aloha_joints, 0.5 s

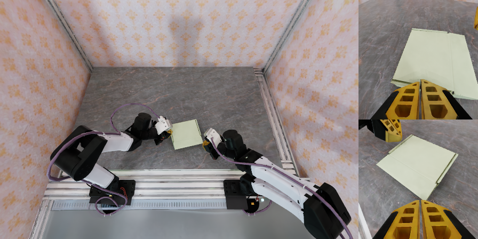R joints 34 49 11 -2 -14 -11, 193 -126 69, 48 62 -62, 79 -62 -1, 0. L joints -29 90 27 26 29 21, 263 47 60, 34 -77 -54, -92 -40 0, 0. Camera -111 2 851, 49 0 -87, 0 -100 0
[-0.500, 1.575, 0.464, 0.460, 0.501, 0.364, 0.00, 0.592, 0.850, 0.198, -0.035, -0.248, -0.198, 0.00]

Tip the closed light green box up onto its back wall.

[-0.489, 1.622, 0.504, 0.459, 0.516, 0.377, 0.00, 0.592, 0.850, 0.200, -0.035, -0.248, -0.198, 0.00]
